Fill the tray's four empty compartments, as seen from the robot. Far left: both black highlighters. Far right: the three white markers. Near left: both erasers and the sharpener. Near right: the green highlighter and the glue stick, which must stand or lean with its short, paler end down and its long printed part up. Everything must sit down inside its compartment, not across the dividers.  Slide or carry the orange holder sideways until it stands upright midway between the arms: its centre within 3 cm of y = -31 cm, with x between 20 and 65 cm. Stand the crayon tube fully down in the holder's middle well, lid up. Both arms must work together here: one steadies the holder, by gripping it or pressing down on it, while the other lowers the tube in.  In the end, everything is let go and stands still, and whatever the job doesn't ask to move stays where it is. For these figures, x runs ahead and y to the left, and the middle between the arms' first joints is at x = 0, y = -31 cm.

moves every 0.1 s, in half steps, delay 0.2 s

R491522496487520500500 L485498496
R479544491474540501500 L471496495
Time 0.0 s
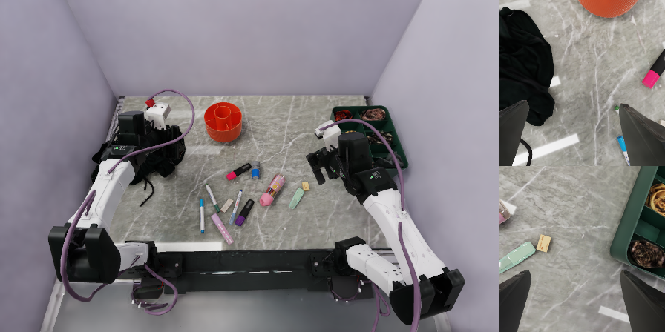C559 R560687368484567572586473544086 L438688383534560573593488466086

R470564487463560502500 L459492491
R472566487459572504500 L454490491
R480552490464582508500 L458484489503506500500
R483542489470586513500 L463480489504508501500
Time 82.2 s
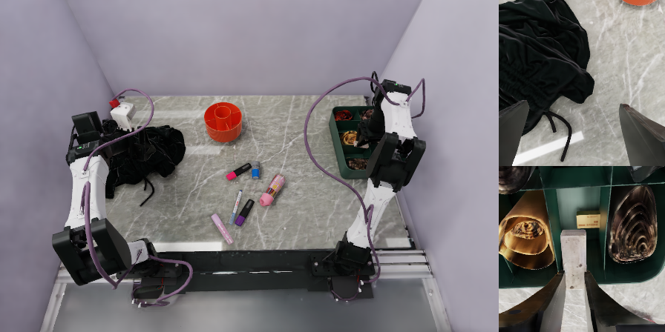C559 R609715402514599500503500400020 L416685379534559573593488466086

R499550504504498505490
R501546506504498505490
R502548501
R500546500
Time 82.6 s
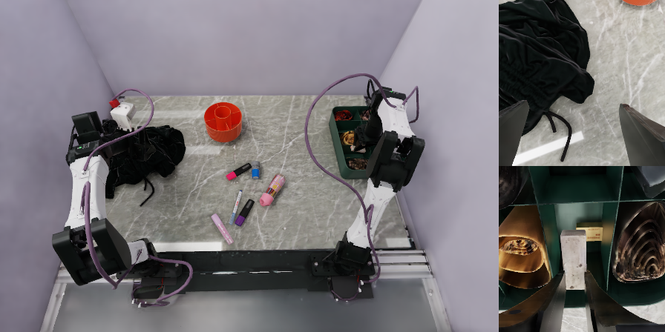C559 R609721403514599501504501400020 L416685379534559573593488466086

R501546498
R500548497
R501548496499498504490
R498538496
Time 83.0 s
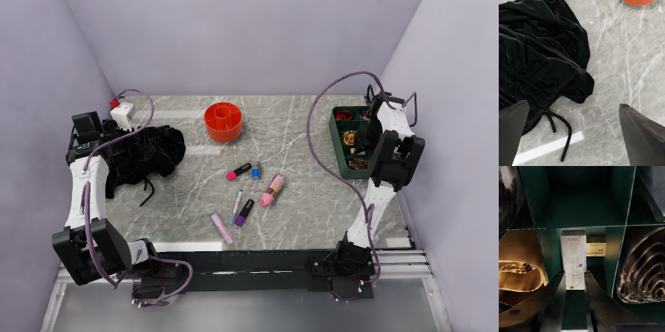C559 R611726403514599502504501400020 L416685379534559573593488466086

R495528496499498504490
R492518497501498506490
R492514494498498506490
R489514492498498506490
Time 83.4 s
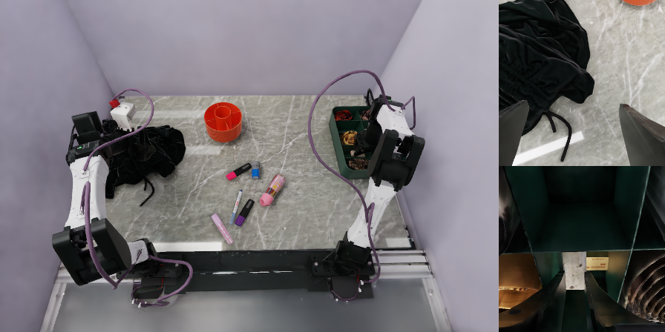C559 R612729403514599502504502400020 L416685379534559573593488466086

R487514490498498506490
R490512490498498506490
R492506494
R497500500
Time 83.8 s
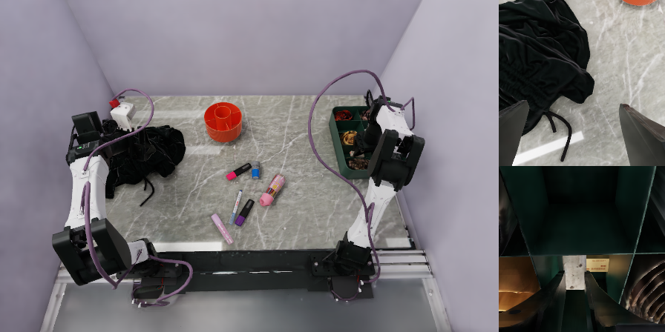C559 R611731402512599501505500400020 L416685379534559573593488466086

hold
hold
hold
hold
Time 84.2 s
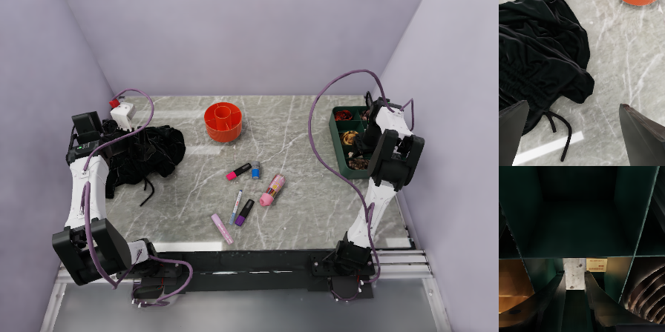C559 R610732402511599502505501400020 L416685379534559573593488466086

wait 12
R502496501500500500514
R502496501500500500508
R502496501501500498507
R502496504
R501496506
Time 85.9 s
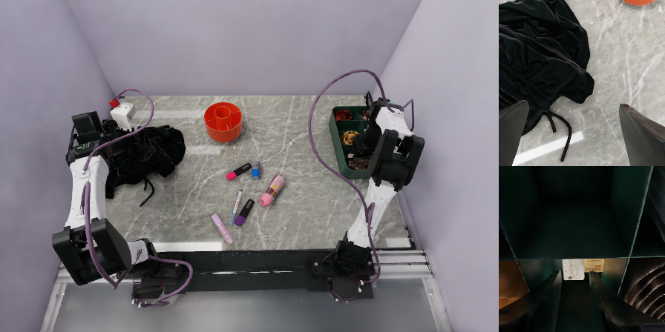C559 R610732402511599501505500400028 L416685379534559573593488466086

R502496504
R502496501
R502496501
hold
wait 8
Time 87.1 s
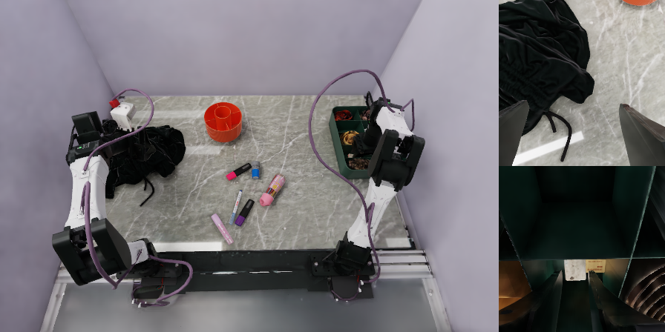C559 R611731402511599502505501400027 L416685379534559573593488466086

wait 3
R500470500
R498438499
R472402497500484497500
R446372494502466494500
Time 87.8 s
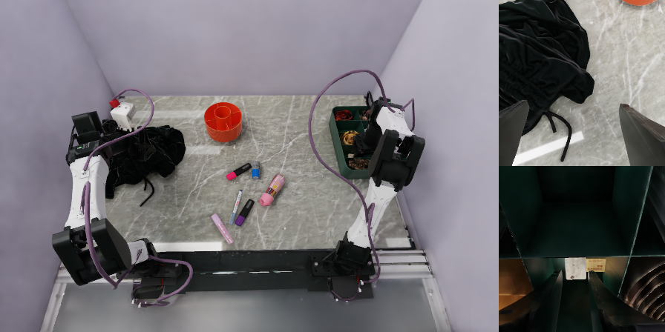C559 R611730402511599501505500400027 L416685379534559573593488466086

R396390481502446491500
R352422473500430490500
R328458465497422490500
R329488458493422490500
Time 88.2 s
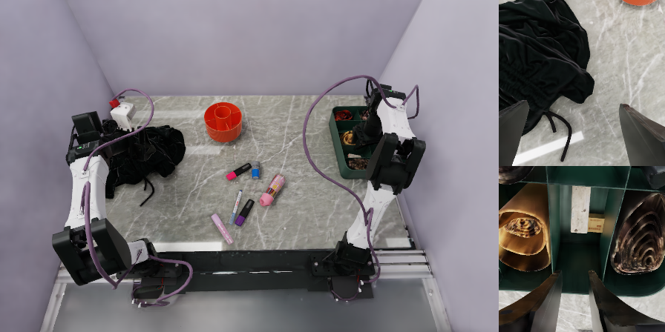C559 R600712403515598509522506403027 L416685379534559573593488466086

R338502462494424488500
R344502467500426487500
R345504473505426486500
R343502476508424489500
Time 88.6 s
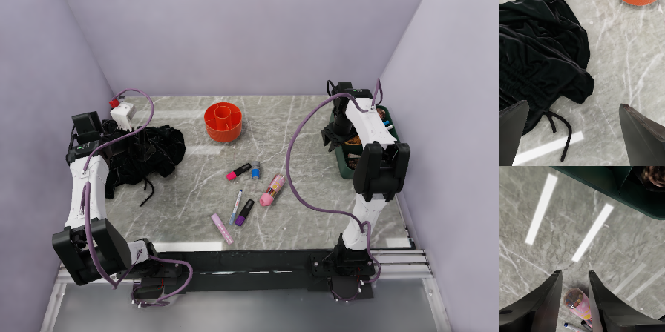C559 R571710396515598513558502419027 L416685379534559573593488466086

R343508479510426490500
R342514480510426490500
R342522480512426491500
R339526481512426491500
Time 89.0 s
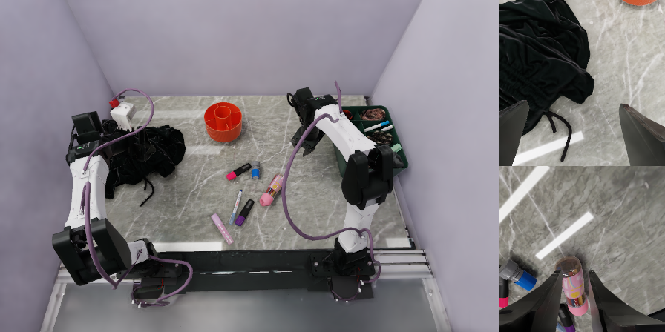C559 R544709392512597523584502446027 L416685379534559573593488466086

R351538485510430493500
R362548490509436492500
R390560499508446493500
R411562508508454496500
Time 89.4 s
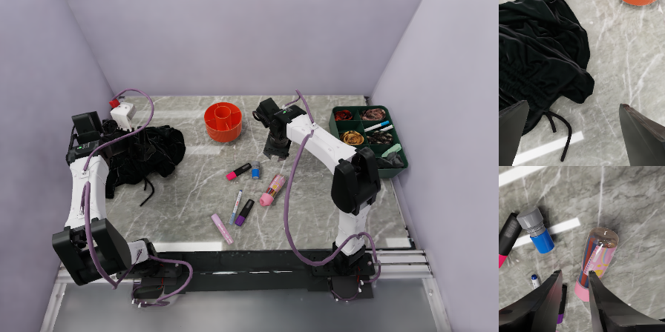C559 R520710386504595532598503478027 L416685379534559573593488466086

R439558514508464499500
R462562511505470496500
R477560507501478496500
R479548504499482494500
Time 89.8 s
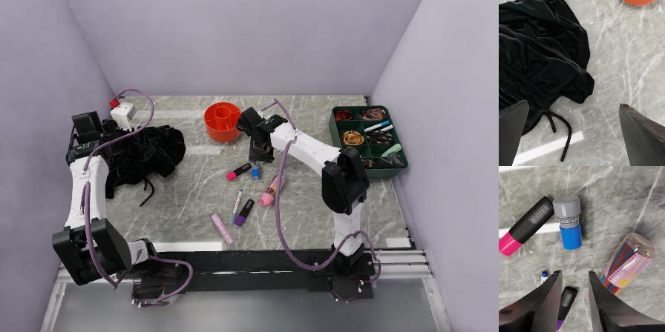C559 R510715386499593536600503496027 L416685379534559573593488466086

R480538503498486496500
R483534499498490496500
R484536498495490496500
R485536496495492496500
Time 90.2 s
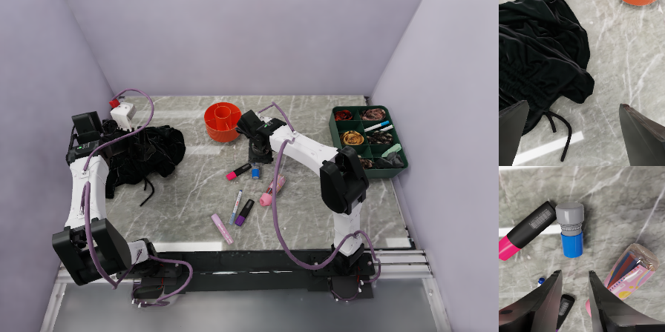C559 R509717387497593538600503499027 L416685379534559573593488466086

R486532495495492496500
R491520496497496498500
R495506496
hold
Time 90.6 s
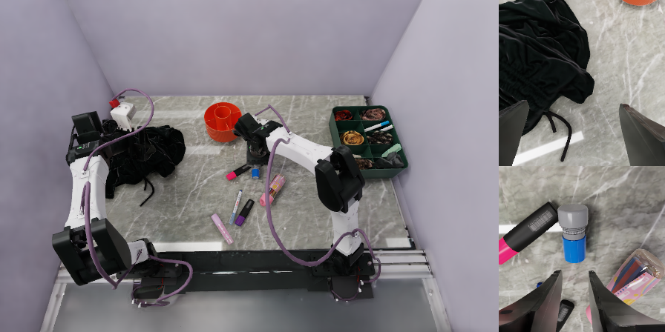C559 R508722386499593536600500503027 L416685379534559573593488466086

hold
hold
hold
R500508500499500502524
R498520499499500502524
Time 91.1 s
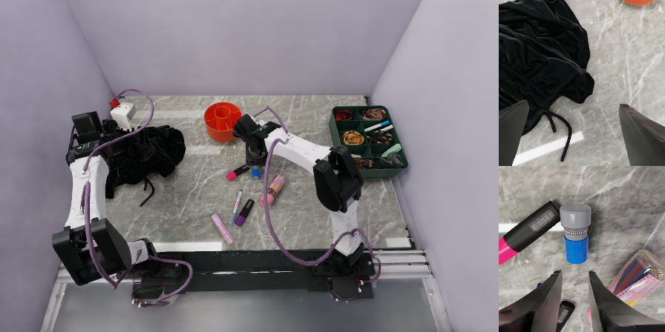C559 R507722386498593536600501503027 L416685379534559573593488466086

R498536499499498502517
R497546500
R496540502
R495538504
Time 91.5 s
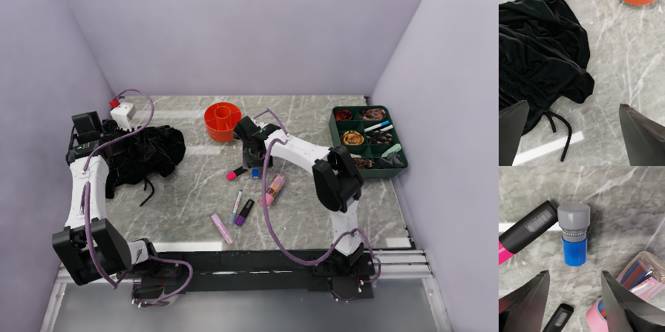C559 R508725385498593536600500504051 L416685379534559573593488466086

R494534505
R494532505
R494526505
R495524504
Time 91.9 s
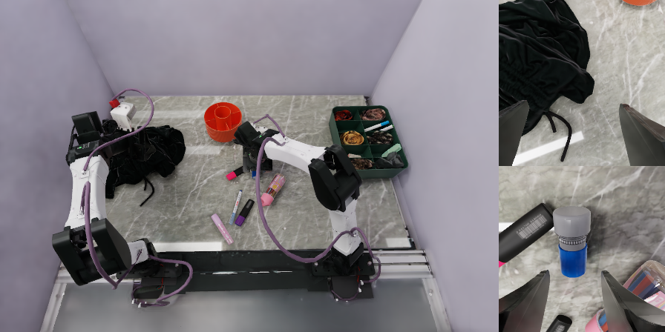C559 R508731385498593536600501504051 L416685379534559573593488466086

R496522502
R496522502
R497520500
R499520502
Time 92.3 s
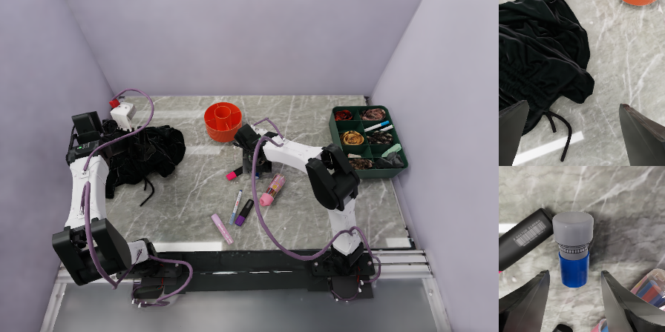C559 R508733385498593536600501504051 L416685379534559573593488466086

R499520502
R499516502
R499514502
R499510502
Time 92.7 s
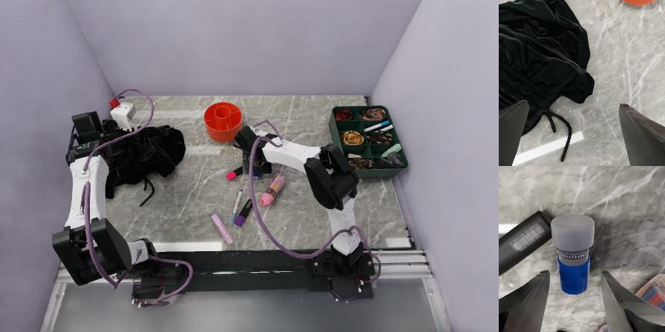C559 R507735386497593536600501504051 L416685379534559573593488466086

R500508500
R500508500
R501508498
R501506498
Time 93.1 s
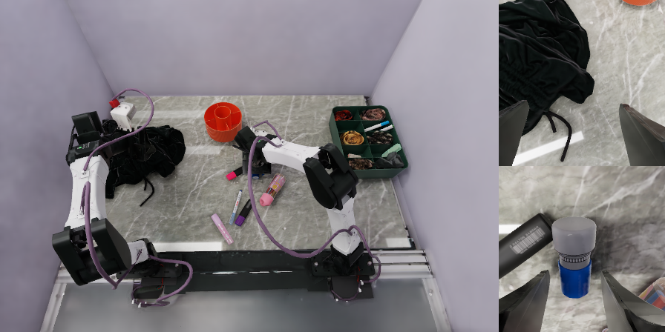C559 R507736386497593537600501504051 L416685379534559573593488466086

R501504498
hold
hold
hold
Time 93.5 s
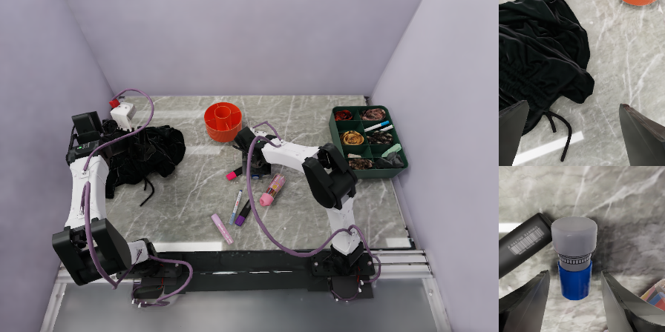C559 R507737385497593536600502504051 L416685379534559573593488466086

R502500501503500500460
R502500501502500501460
R502500501502500501460
R502498501500500500473
R502498501500500500473
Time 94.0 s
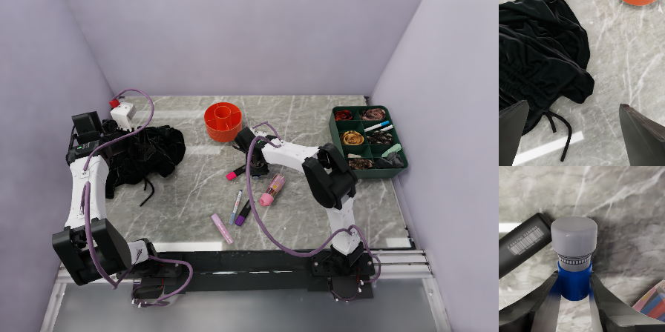C559 R507737386497593536600502505027 L416685379534559573593488466086

R502498501500500500473
R502478501
R502458501
R502424501
R502390501
R495392506
R493406510508500506490
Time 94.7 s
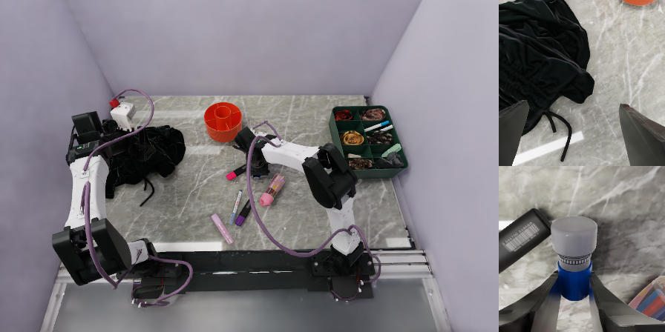C559 R508735384499594533600499505027 L416685379534559573593488466086

R496432505506500505490
R498452503
R495456506505500504490
R493456510506500505490
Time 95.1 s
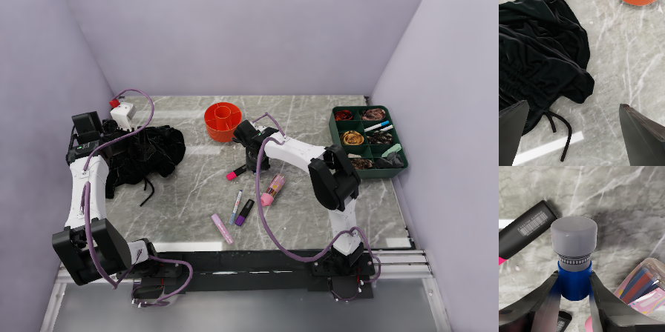C559 R508729384499594533600499505027 L416685379534559573593488466086

R492458511508500506490
R493466510506500505490
R495478506
R498492503
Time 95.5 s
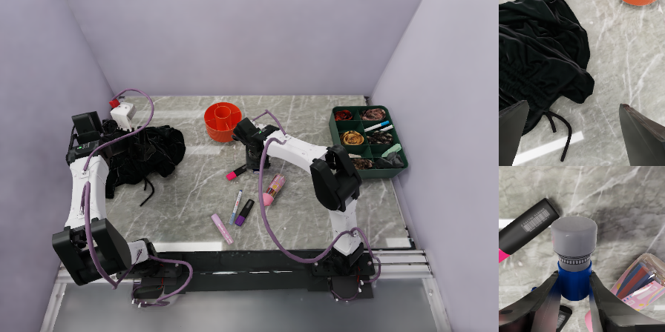C559 R507724385497594535600501505027 L416685379534559573593488466086

R502504501
R503508500
R501506498
R501506498
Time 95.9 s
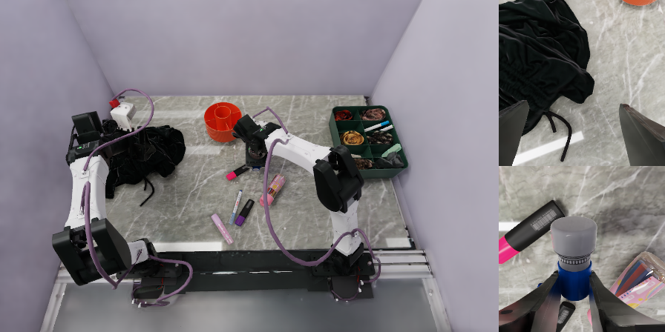C559 R507722386497593536600502505027 L416685379534559573593488466086

R501506498
R503506500
R503506500
R501506498
R501506498
R500506500
R500506500
R503506500
R502506501
R501506498
R501506498
R532496504496486499490
R563484510491470498490
R606470515482448497490
R636446523478432499490
R649432518474416498490
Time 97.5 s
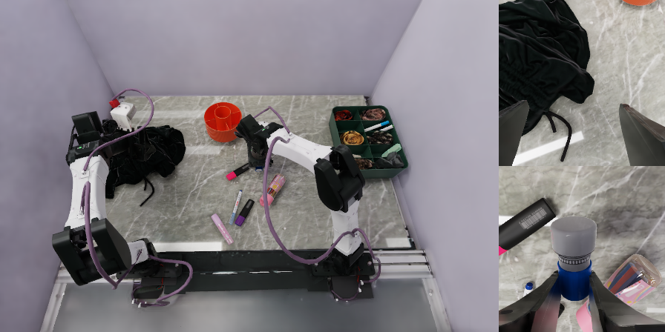C559 R514724387497595532599499514027 L416685379534559573593488466086

R650434508471404495490
R645436504470396493490
R639436505470394493490
R644448502471392488490
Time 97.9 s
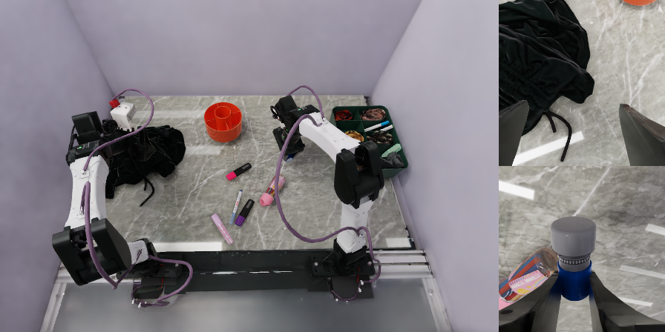C559 R540715393493598519590498544027 L416685379534559573593488466086

R648464500466394485490
R652480495467394480490
R652482498467394480490
R656484500473396477490
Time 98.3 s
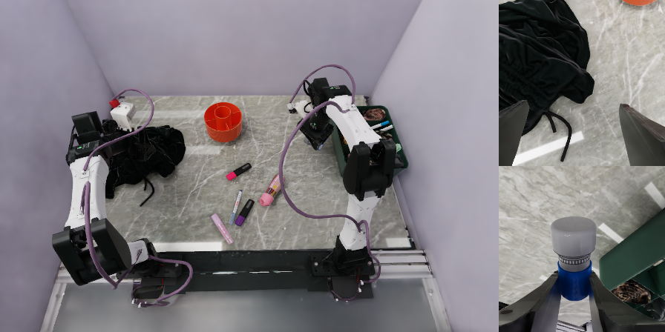C559 R565707396496600507562497578027 L416685379534559573593488466086

R659484505477396475490
R645490507481406475490
R628492510483416479490
R597506511487440488490
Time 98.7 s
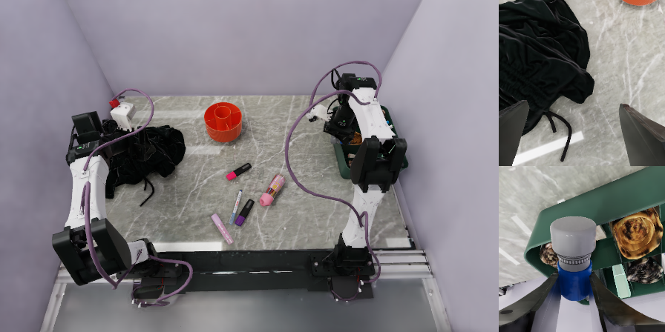C559 R590705397507600499523499597027 L416685379534559573593488466086

R572520512489458494490
R541542509491474498490
R524560508494484501490
R506574502493490502490
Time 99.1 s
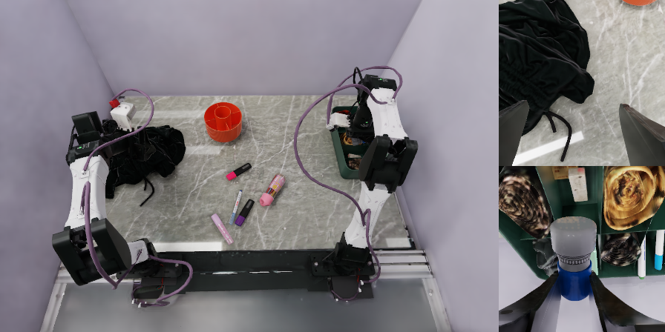C559 R605706397514599498500502600027 L416685379534559573593488466086

R498582499495494504490
R494572501
R493566502
R492552501
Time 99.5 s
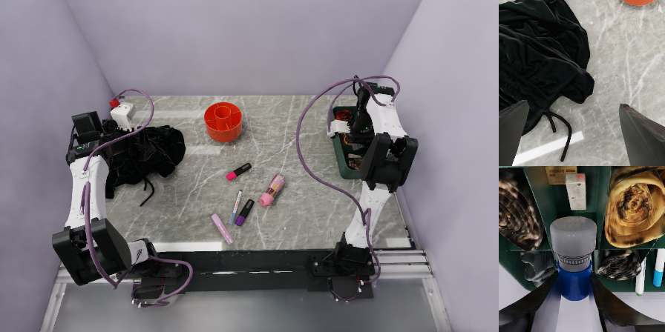C559 R606716397514599497496504600027 L416685379534559573593488466086

R490546500
R487542498
R485540496
R484540495495500504490
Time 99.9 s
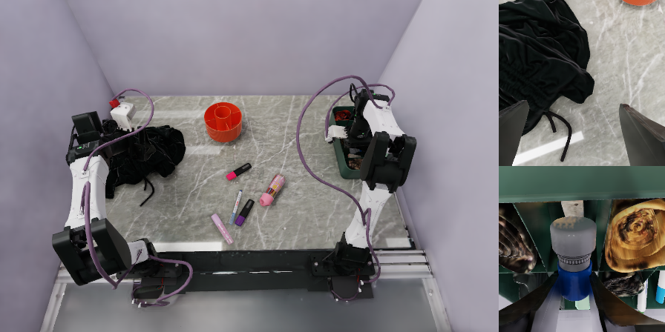C559 R606722398515599499496502600027 L416685379534559573593488466086

R480540493494500505490
R482536491492500504490
R483530489492500504490
R484526488492500504490
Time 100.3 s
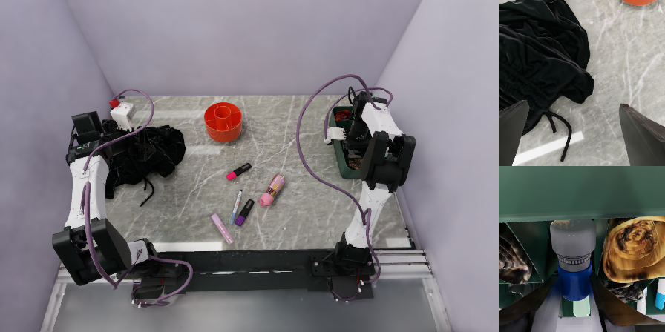C559 R606724399515599500496500600027 L416685379534559573593488466086

R485524486492500504490
R485522486492500504490
R485520486492500504490
R486518489492500504490
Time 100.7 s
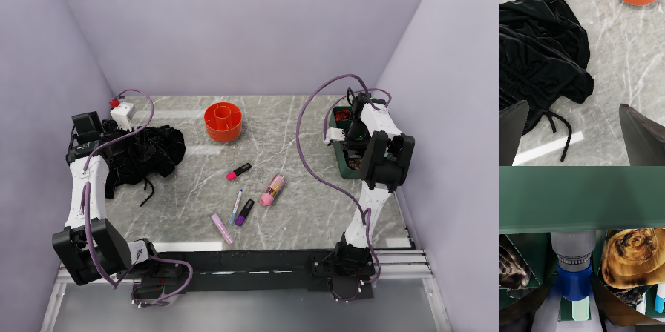C559 R606725399515599500496501600027 L416685379534559573593488466086

R490514490494502505490
R492510491495502504490
R496504492
R498500493
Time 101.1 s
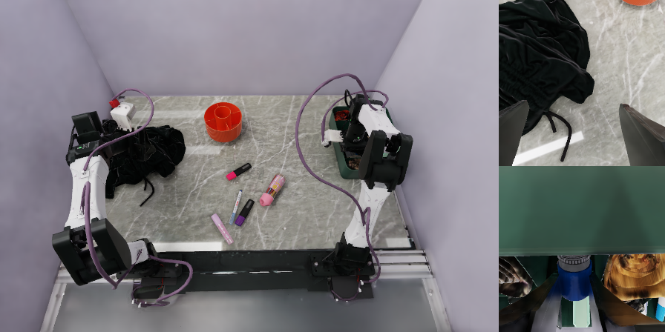C559 R605727398514599498496503600027 L416685379534559573593488466086

R498500493
R498500496
hold
hold
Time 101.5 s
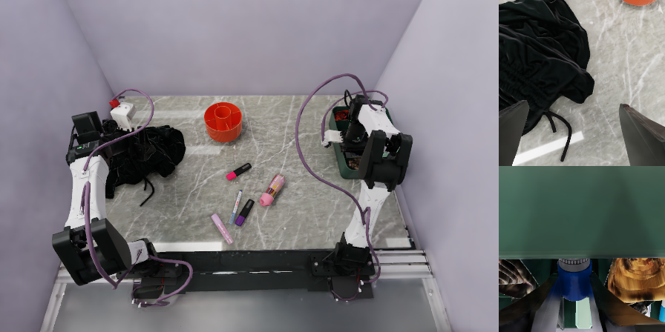C559 R605727397514599497496504600027 L416685379534559573593488466086

hold
hold
hold
R500498503502500501514
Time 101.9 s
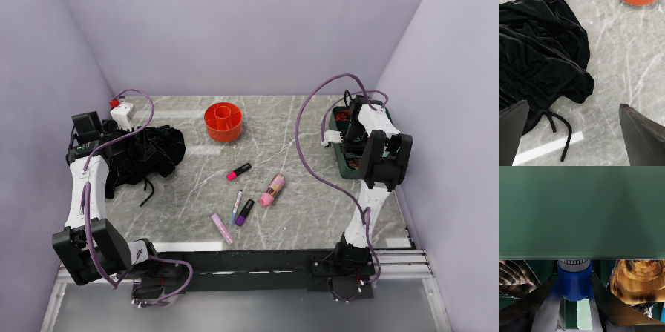C559 R604727397514599496496505600027 L416685379534559573593488466086

R500500503500500500508
R500498503501500498507
hold
hold
hold
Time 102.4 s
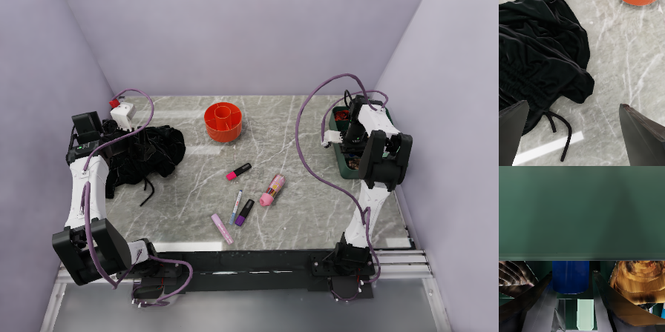C559 R604727397513599496496505600034 L416685379534559573593488466086

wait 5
R494468501502498501500
R489436502
R445418496501490508500
R404406495502484514500
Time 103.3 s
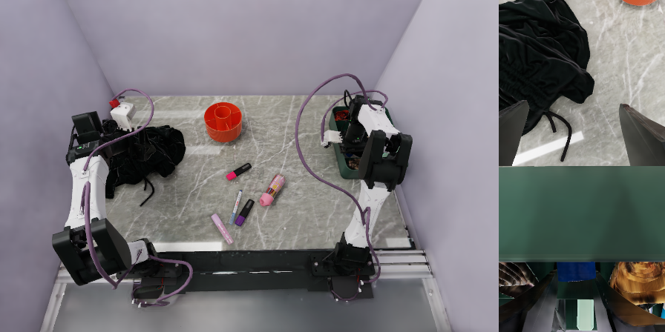C559 R604726397513599495496506600034 L416685379534559573593488466086

R361422482500478520500
R335430475501476526500
R328440475501478528500
R330446476500480530500
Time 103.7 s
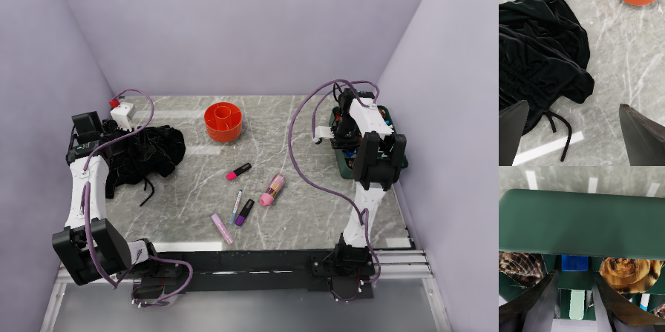C559 R587719396509599494484507598034 L416685379534559573593488466086

R331454477500480530500
R331458477499482532500
R330470476497482530500
R329478478494482531500
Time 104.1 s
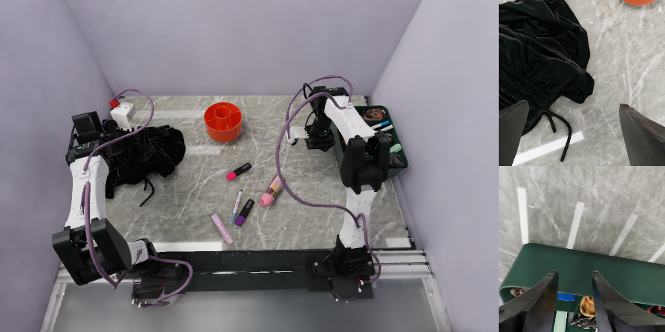C559 R560715393498600493470506595034 L416685379534559573593488466086

R329494478490480530500
R330508476485480529500
R331516475484480528500
R331514475484480528500
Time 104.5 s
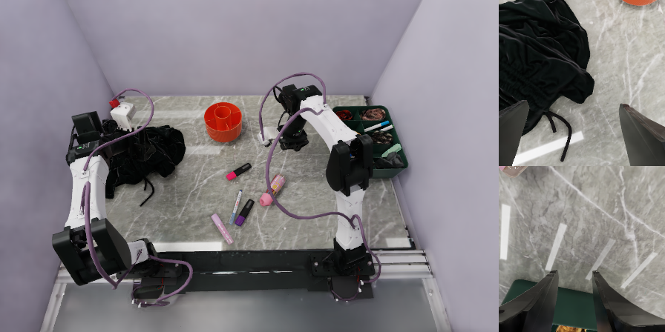C559 R534713390488599491457503590034 L416685379534559573593488466086

R343514476484482528500
R355516476483484525500
R390524477483486522500
R417530480484490518500
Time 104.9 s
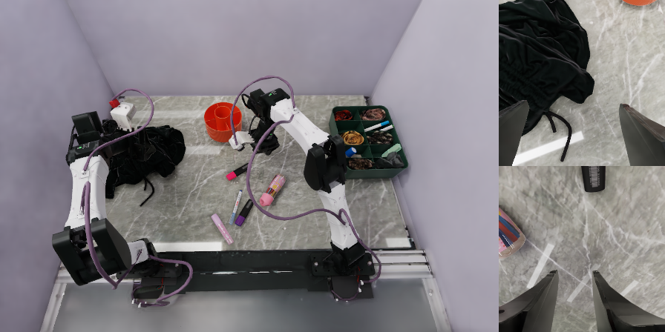C559 R508717388479596484446502584034 L416685379534559573593488466086

R452530481486492515500
R471528488489494514500
R481514495493496512500
R485508496496496512500
